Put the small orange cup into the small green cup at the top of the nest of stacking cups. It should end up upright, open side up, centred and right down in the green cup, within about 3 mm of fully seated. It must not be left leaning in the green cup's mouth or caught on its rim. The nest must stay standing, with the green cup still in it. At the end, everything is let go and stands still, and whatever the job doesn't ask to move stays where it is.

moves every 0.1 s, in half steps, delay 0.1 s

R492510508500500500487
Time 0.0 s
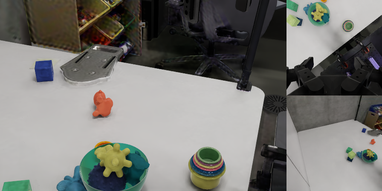C534 R525551376500600498587501550085

R485520515500502500487
R468542532500504500487
R453562547500506500490
R433590567500508500500
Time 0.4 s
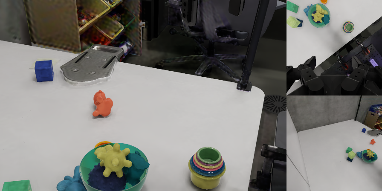C534 R523553378499600498587501550074

R418614582501510498500
R406632594501514498500
R401644600501514498500
R397652603501516498500
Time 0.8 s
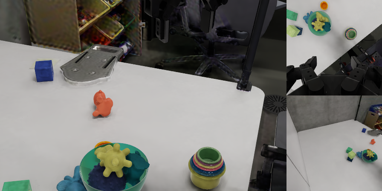C534 R514564387499600499589501546072

R397656603501516498500
R400660602501518498500
R400662602501518498500
R401664600500518500500
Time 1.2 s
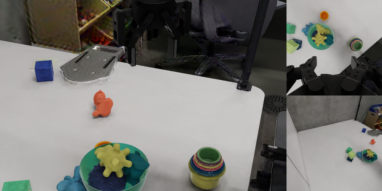C534 R499584401500600500592500539072

R403666599500518500500
R407670597500518500500
R408674593500516500500
R417672584501516498500
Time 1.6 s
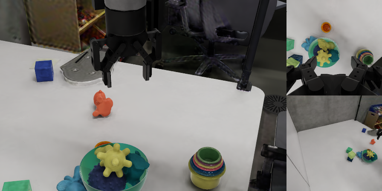C534 R489602412500600500594500534072

R425672576501514498500
R439660563501512498500
R451650551500508500500
R464630537
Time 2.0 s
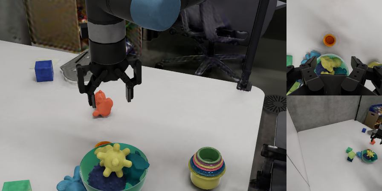C534 R479621421500600500596500528072

R476614524
R486588516
R494568508
R498546505
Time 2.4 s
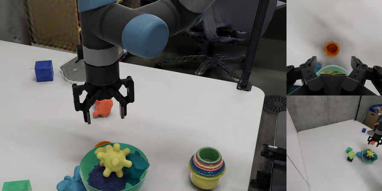C534 R475636425500600500596500527072

R499530502
R502518501
R502510501
R503506499
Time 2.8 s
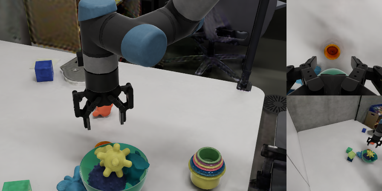C534 R475639426500600500596500527072

R503504499
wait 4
R495508496
R492516494
R490540493
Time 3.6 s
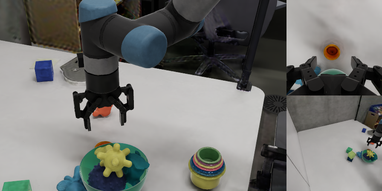C534 R475640426500600500597500526072

R488562492
R490572493
R491576496
R493566497
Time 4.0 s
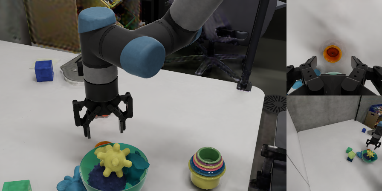C534 R475646425500600500597500526072

R495554498
R495542498
R495534498
R495528498
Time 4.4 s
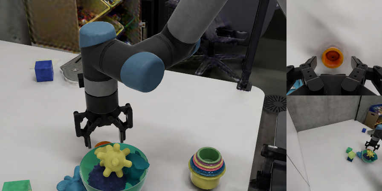C534 R475654425500600500597500526072

R495524498
R495516498
R495510498
R495506498
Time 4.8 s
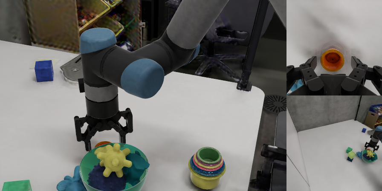C534 R475657425500600500597500526072

R495502498
R496500500500500500460
R496498500500500500460
R497498501500500500460
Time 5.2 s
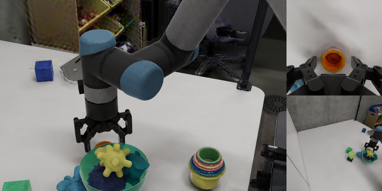C534 R474657425500600500597500526072

hold
R503500499500500500460
R503500499500500500460
R503500499500500500460
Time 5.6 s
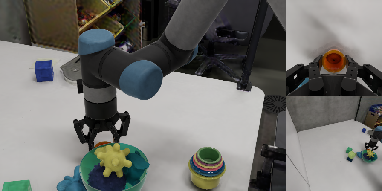C534 R474657425500600500597500526047

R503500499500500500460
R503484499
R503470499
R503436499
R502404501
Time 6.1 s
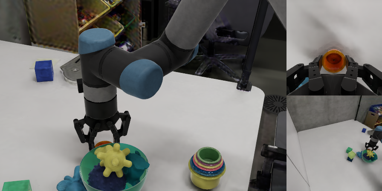C534 R474656425500600500597500526047

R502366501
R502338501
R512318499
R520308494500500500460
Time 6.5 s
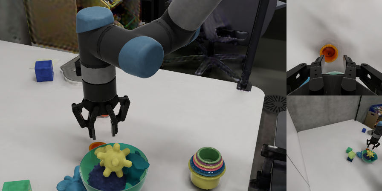C534 R474642424500600500597500526037

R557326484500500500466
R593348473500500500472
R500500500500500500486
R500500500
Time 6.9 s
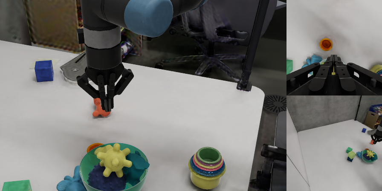C534 R479622423500600500596500526002

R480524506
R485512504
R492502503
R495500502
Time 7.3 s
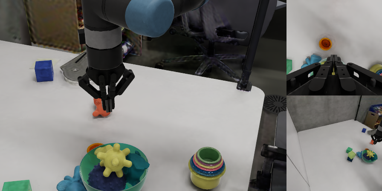C534 R478624423500600499596500526001

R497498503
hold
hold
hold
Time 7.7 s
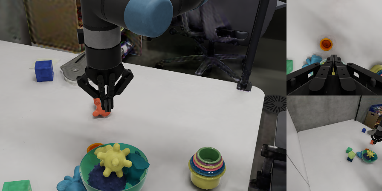C534 R477623423500600500596500526001

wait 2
R496510500500500500540
R489520500500500500540
R476544500500500500540
R463566499500500500540
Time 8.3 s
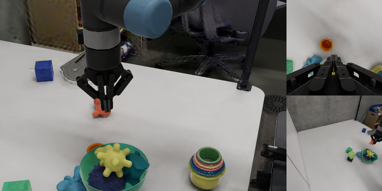C534 R477625423500600500596500526012

R456586500500500500540
R452598500500500500540
R459596499500500500533
R465590500500500500531
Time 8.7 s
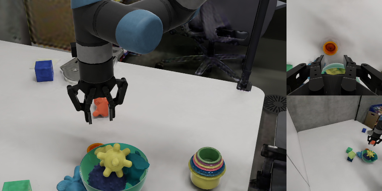C534 R471635423500600500596500526049

R477572498500500500523
R486556498500500500510
R492538499
R496524498
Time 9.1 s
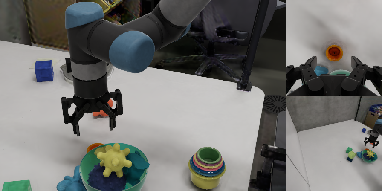C534 R469643423500600500596500526072

R498514499
R498506499
hold
hold
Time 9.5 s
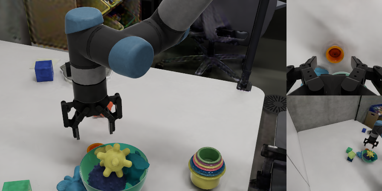C534 R468645423500600500596500526072

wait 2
R503510499
R503522499
R505540498
R506556496
R506556496
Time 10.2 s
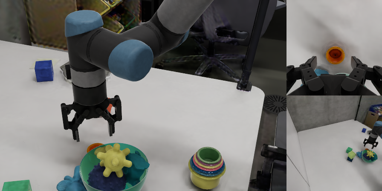C534 R468647423500600500596500526072

R506554496
R505544498
R505538498
R505532498
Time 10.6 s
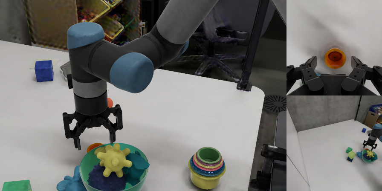C534 R469654423500600500596500526072

R503528497
R503520499
R503514499
R503508499
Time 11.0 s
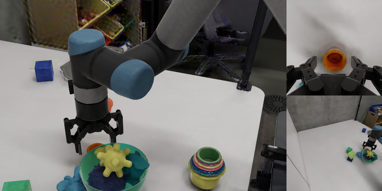C534 R469656423500600500596500526072

hold
R502500501500500500460
R502500501500500500460
R502500501500500500460
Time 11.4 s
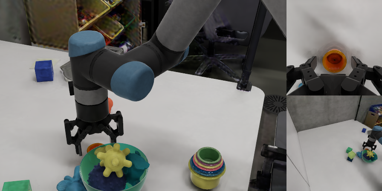C534 R469657423500600500596500526072

hold
R502500501500500500460
R502500501500500500460
R502500501500500500460
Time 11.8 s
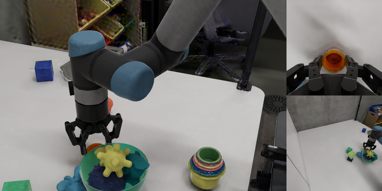C534 R469657423500600500596500526047

R502484501500500500460
R502470501
R502434501
R500404500
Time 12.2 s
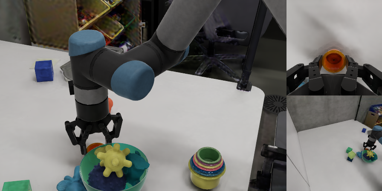C534 R469655423500600500596500526047

R502366501
R502338501
R507318499
R510308498
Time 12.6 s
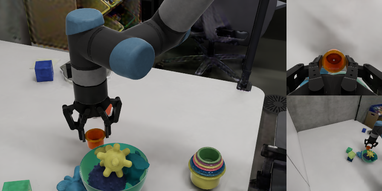C534 R469640423500600500596500527047

R536314492
R563322486
R603358476
R637392467
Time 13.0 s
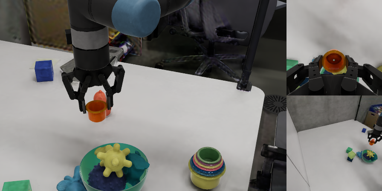C534 R473621422500600500596500527047

R662428460
R678456454
R685478453
R690492451
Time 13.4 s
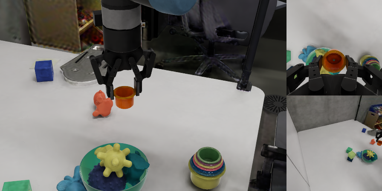C534 R493610417500600500596500527047

R690506451
R690518451
R679538452
R668558456
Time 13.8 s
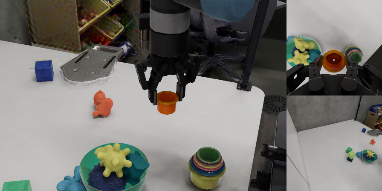C534 R516612411500600500596500527047

R634580465
R602598473
R565600483
R540596489
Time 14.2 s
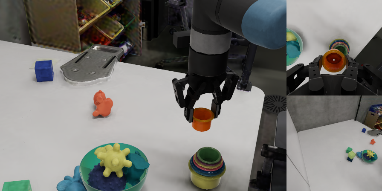C534 R531620407500600500596500527047

R520580494
R511564496
R505542498
R503526499
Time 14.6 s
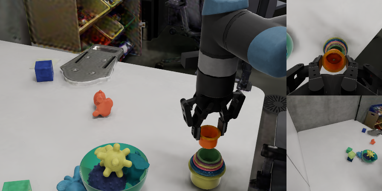C534 R534630406500600500596500527047

R502514501
R502506501
hold
hold
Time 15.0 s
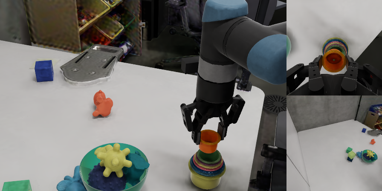C534 R534633406500600500596500527047

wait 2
R503508499
R506514496
R506526496
R505534498
R503540499
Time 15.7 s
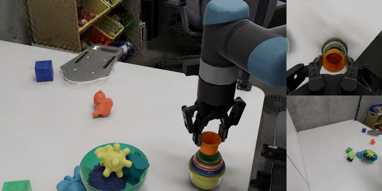C534 R535635406500600500596500526047

R503544499
R500540500
R500536500
R500530500
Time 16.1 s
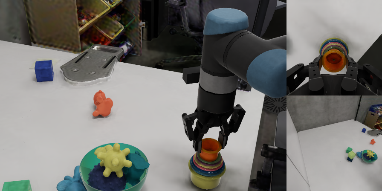C534 R535640406500600500596500526047

R500526500
R500518500
R500510500
R500506500
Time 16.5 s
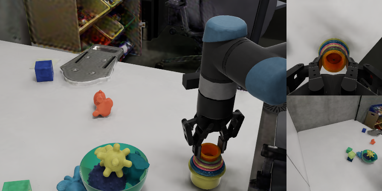C534 R535643406500600500596500526047

hold
R500500500500500500525
R500500500500500500525
R498492499500500500525
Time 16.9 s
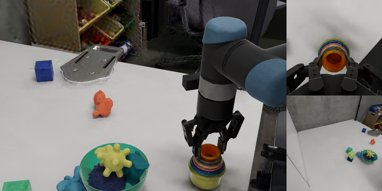C534 R535643406500600500596500526047

R498484499500500500525
R500462500500500500524
R500442500500500500509
R500426500
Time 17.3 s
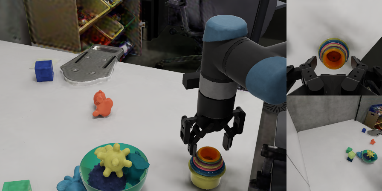C534 R536641406500600500596500526072

R497416501
R497420501
R497424501
R497440501
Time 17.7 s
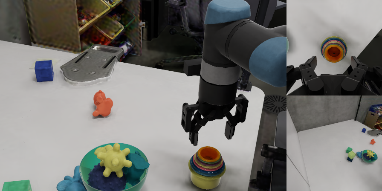C534 R536631405500600500596500526072

R498452504
R497468503
R497478503
R497486503
